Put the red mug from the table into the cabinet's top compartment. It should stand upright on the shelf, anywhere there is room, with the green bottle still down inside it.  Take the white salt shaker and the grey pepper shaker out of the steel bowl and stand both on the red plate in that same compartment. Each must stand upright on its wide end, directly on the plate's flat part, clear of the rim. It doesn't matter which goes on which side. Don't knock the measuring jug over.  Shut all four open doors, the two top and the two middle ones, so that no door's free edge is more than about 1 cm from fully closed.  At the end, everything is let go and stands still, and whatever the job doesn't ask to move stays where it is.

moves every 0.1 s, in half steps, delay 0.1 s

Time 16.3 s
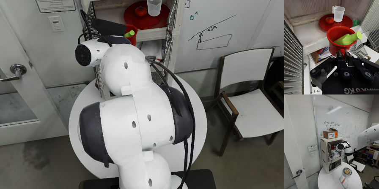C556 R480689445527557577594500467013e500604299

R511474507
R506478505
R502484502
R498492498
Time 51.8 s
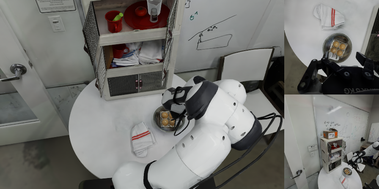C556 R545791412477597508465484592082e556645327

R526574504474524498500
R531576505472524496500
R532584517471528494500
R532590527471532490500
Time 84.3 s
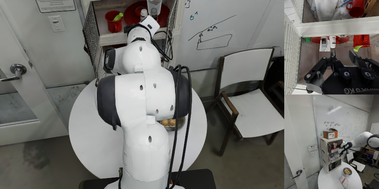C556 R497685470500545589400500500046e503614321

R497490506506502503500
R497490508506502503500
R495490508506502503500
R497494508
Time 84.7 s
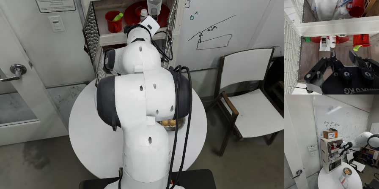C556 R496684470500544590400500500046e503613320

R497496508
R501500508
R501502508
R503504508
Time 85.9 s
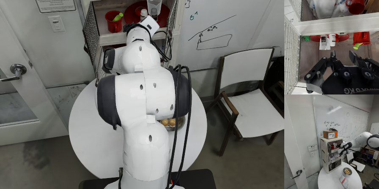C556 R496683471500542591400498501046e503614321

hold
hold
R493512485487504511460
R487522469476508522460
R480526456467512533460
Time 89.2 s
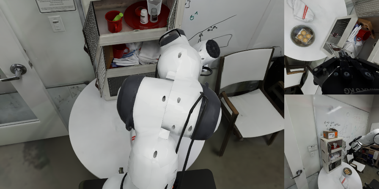C556 R534723438467584543447446565000e517611314

R542508573496532504500
R524508572496530502500
R504510572496526500500
R473510558496520498500
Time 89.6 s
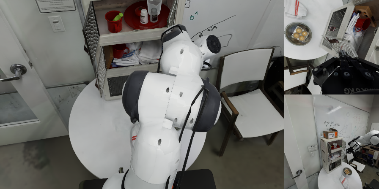C556 R537723447471583547456444570000e517614320

R452510546496514498500
R435512538494518499500
R429512536496522496500
R446510527496520496500
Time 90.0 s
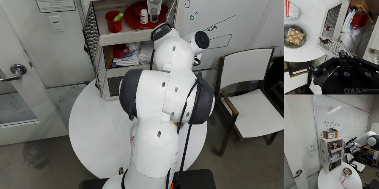C556 R528723454474583549461445574000e515617324

R444510531496524496500
R445512535496528498500
R458512530496526498500
R463512533496524498500
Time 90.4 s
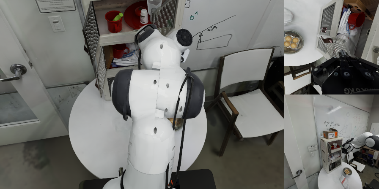C556 R516725460480584551470445578000e509619327

R469510537496526498500
R472506545498526496500
R470504551498528496500
R471504557498526496500
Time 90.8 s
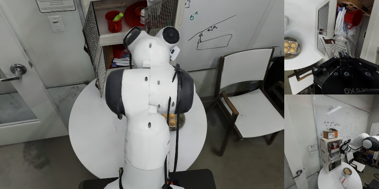C556 R510725466485584552479446582000e504622331

R473504558500524496500
R486504545500518496500
R493504541500514496500
R499502536500512498500
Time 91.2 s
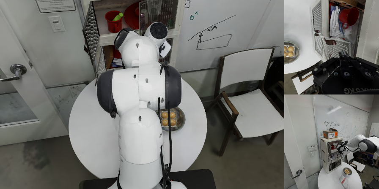C556 R505726472489584553485446583000e500625334

R504500528500510498500
R502498528498508496500
R502498526498506496500
R498500524498506496500
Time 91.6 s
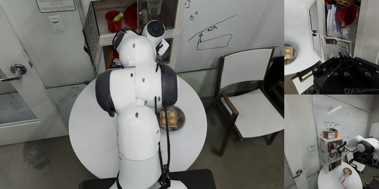C556 R505726476491584554487445583000e498628337

R499500516498506498500
R501502514496504498500
R501500514
R501500516496504498500
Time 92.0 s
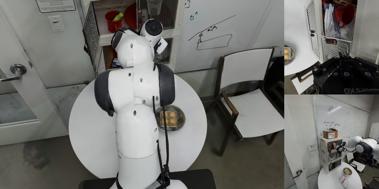C556 R504726479491583554487445582000e498629338

R502500518496504498500
R501500512496504498500
R503500508496504498500
R502498506
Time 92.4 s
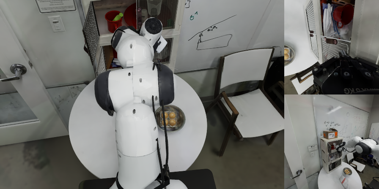C556 R503726480491584554488445583000e497630339

R502498506
R502498506
R502498506
R502498506
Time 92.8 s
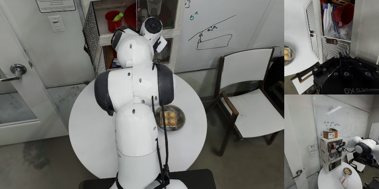C556 R503726480491584553488446583000e497630339

R502498506
R502498506
R502498506
R502498506
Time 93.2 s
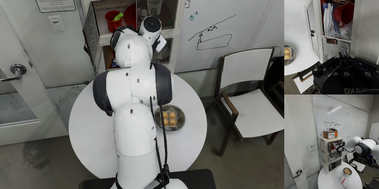C556 R503726480492585553489447584000e496631339

R502498506
R502498506
R494508480500508498500
R486518453500518498500
R480528425500524498500
R479528423500520500500
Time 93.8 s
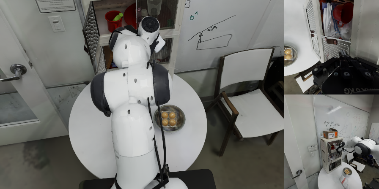C556 R501728478497584553495446584000e492630338

R482530403498520500500
R489526389496524500500
R491526374496528500500
R492518386496522502500
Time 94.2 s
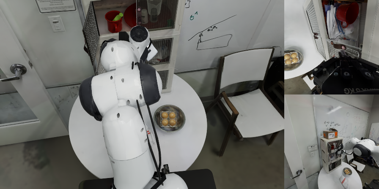C556 R497733470504584554505446584000e485629335

R488520381496522502500
R490524376496524502500
R491528366494526502500
R492526382494520502500
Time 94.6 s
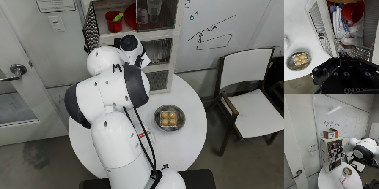C556 R493736459510585552514447583000e477626329

R492528380494522504500
R496532378494524504500
R497536368494528504500
R498532386496522504500
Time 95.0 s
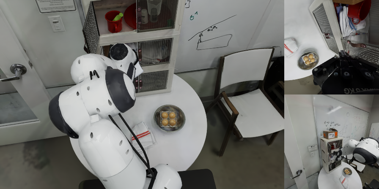C556 R490739448516585550524447582000e469625322

R498536384496524502500
R502542379496526502500
R503548373494530502500
R507546391494524502500
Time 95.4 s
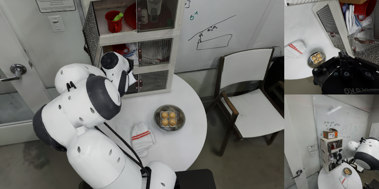C556 R486741438520585549532448579000e462625315

R509548389494526501500
R510550385494528501500
R511554373492532501500
R515550388492526501500
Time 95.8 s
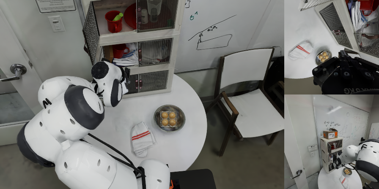C556 R481745426525585546542448574000e452627305

R507544389492526501500
R503540387490526501500
R496538380490528501500
R505534397492522501500
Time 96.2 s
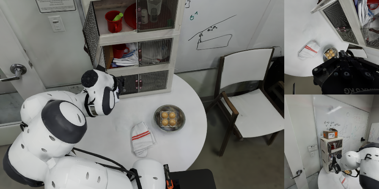C556 R475747417528586543549449570000e446630297

R494520410492516499500
R487506423492514499500
R476494428492512499500
R491500437492510501500
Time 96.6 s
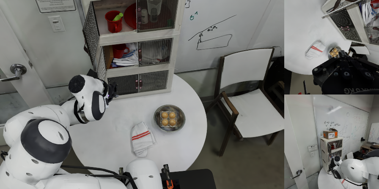C556 R466745410530586542552448568000e441633285

R474486454492502499500
R459470469490496499500
R440452483490490499500
R425444490490488499500
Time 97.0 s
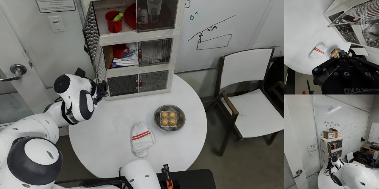C556 R454736409528585545549447569000e440633276

R423446496490488499500
R426450502490488499500
R452470522490494497500
R477490540488502497500
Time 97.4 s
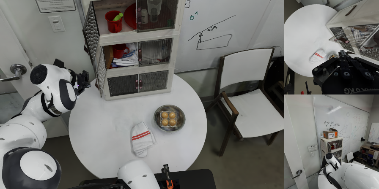C556 R433722413523584549542446573000e440633272

R504510546488508497500
R523526564488512497500
R531540578488516499500
R534546573486516499500
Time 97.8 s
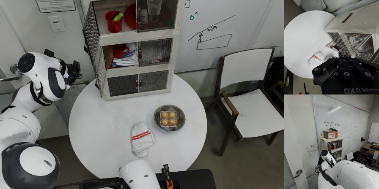C556 R429718423525584548543446572000e437637279

R541548579486518501500
R543546583488518501500
R541544559488514501500
R561542535488512503500
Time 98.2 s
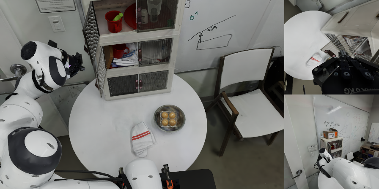C556 R431719435529584546547446570000e436641289

R579540513488508503500
R598540498488504503500
R610542491488498505500
R626544489486488505500
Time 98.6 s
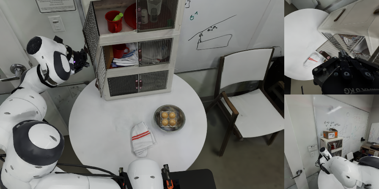C556 R439720439531583547547444568000e436641294

R634546489486480505500
R621546484485478509500
R613548484483476511500
R605550485483472513500
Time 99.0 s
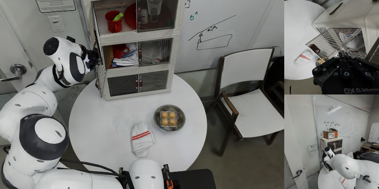C556 R452720442530582549539443572000e440638297

R602548493483470513500
R600544500485470513500
R593540508485468513500
R588534515487468515500
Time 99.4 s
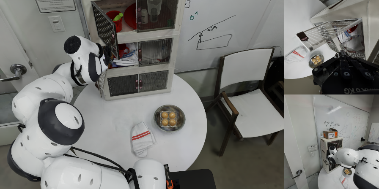C556 R466722447524583550529444578000e448632305

R578530522489468515500
R569526528489468515500
R553518536491470513500
R543514538493470513500
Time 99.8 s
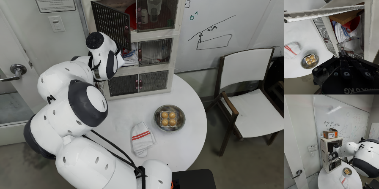C556 R477724456515585550517448583000e460627317

R534512541495472510500
R527512540495474510500
R524512542497476508500
R521512540497478508500
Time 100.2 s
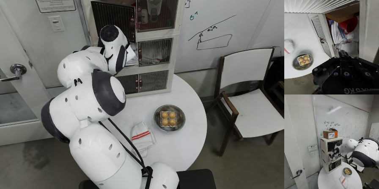C556 R481724465509585551508448585000e468628325

R516514525495482508500
R514516521495486506500
R512518519495488506500
R509520511494492504500
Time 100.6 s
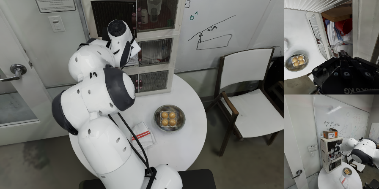C556 R482723470505585552504448585000e471629329

R509522511494494504500
R511522509494494504500
R511522509495494506500
R512522503495494506500
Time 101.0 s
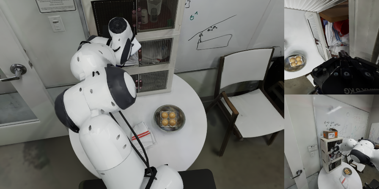C556 R482724474505586552503448586000e472631331

R514520503495496506500
R512518503495496506500
R510518505497496506500
R511518507497496506500
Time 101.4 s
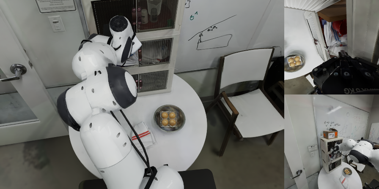C556 R483724475505586551503449586000e472632332

R511518507497496506500
R511516507497496506500
R511516507497496506500
R511516507499496506500
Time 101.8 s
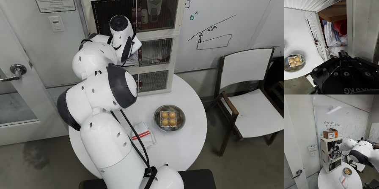C556 R483724475504586550503450586000e472632332

R511516507498496504500
R511516507498496504500
R511516507498496504500
R511516507498496504500
R511516507498496504500
R511516507498496504500
R511516507498496504500
R511516507498496504500
R511516507498496504500
R502502482500496504500
R494488456500496504500
R489480443500494504500
R460454427508492499500
R438438413514488495500
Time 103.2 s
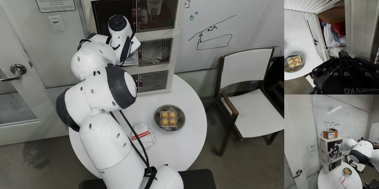C556 R479720475504585553501447585000e470630329

R418428405517486491500
R407428399519486490500
R407432401519486490500
R414438405521488490500
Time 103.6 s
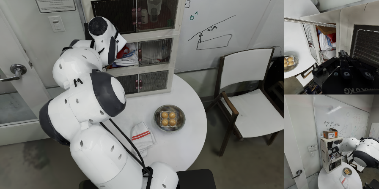C556 R461704468506576565489436576000e464625317

R432468405515490491500
R450496404511492493500
R464518407509494493500
R496532428504498496500
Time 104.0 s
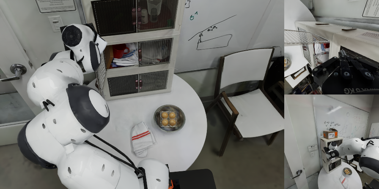C556 R443695458504568574481428567000e457622304

R510556429502502496500
R516574428
R513586419500504496500
R518576430
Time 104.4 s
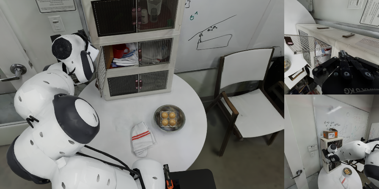C556 R436699449504565576478427564000e453623297

R521586434
R525594438496506498500
R525604436496506498500
R521620444496506500500
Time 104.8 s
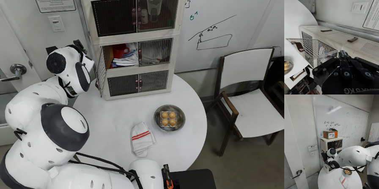C556 R433706443504564576477426563000e448626294

R522630452496508500500
R527628464496508500500
R548622474496510500500
R567618482496512500500
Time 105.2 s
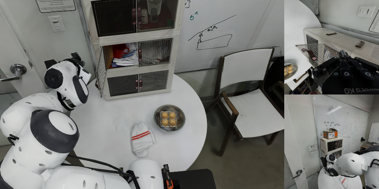C556 R429720438505564576477426564000e443632294

R595588486496514500500
R617562484496514502500
R631538485496514502500
R637528482494514504500
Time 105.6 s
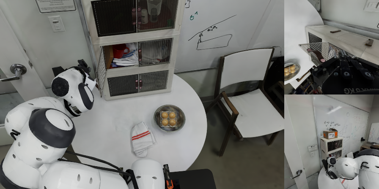C556 R440728440510563577480425563000e441636299

R616526476492510505500
R612524476490508505500
R613524478490508505500
R613522482490506503500
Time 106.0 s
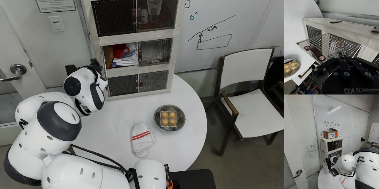C556 R452729443514562577484424564000e444635304

R614522494490506503500
R613520503490504503500
R605520507490504503500
R596516520490504503500
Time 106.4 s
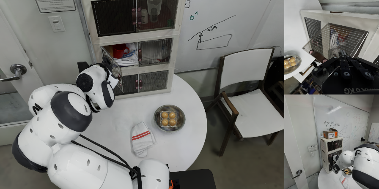C556 R466730447517563576487425565000e449633311

R587512533492504503500
R575510538492504503500
R568514548492504503500
R563516555490506501500
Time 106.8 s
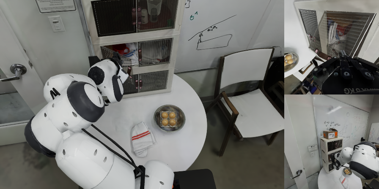C556 R476729455519563575490425565000e455634319

R557520559490506501500
R549522562492506499500
R541526559492504499500
R536530551494504499500
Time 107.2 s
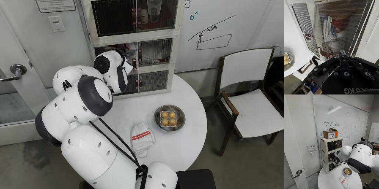C556 R481728466521564574493425566000e458637325

R533530537494504499500
R531530530494504499500
R528528522494504501500
R527526516494504502500
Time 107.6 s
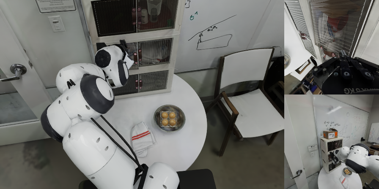C556 R481728473523563574492426566000e458641329

R531524509494506504500
R531524507492506505500
R531522505492506505500
R527518512494504504500
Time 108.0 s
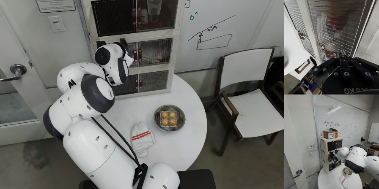C556 R482730475524565573492427568000e458643331

R525516516496504504500
R525514516
R525512516
R525512516
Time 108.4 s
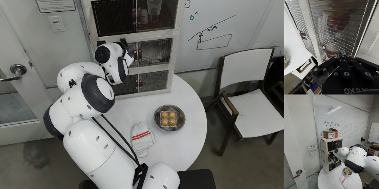C556 R482730476524566572492428569000e458643331

R525512516
R525510516
R525510516
R525510516
R525510516
R525510516
R525510516
R525510516
R525510516
R525510516
R531510487
R536510457
R540510432
R544512402500502504540
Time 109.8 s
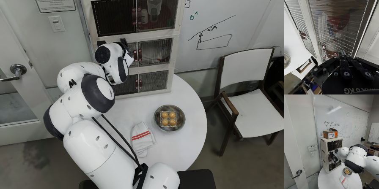C556 R483730474524564573492426567002e458642330

R546514378496504504540
R539514388494504504540
R539510386492502505540
R539508388492502505540
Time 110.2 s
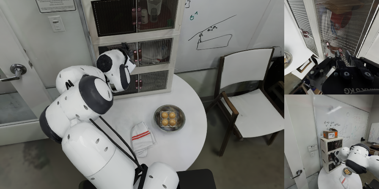C556 R485730466524563574493425566037e458638327

R543508390492502503540
R540508406492502503540
R537508411492502501537
R535510417492500501527
